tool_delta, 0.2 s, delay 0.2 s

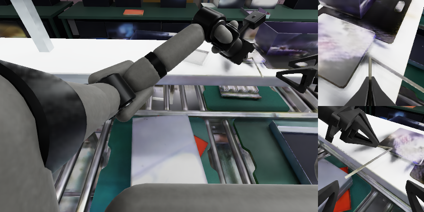R 378 248 398, -61 32 73, 77 0 64, 89. L 298 269 502, 75 56 35, 43 0 -90, 4. Base. Camera 666, 1 71 70, 100 -1 0

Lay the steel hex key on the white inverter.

L490532463484502511496 B500500499
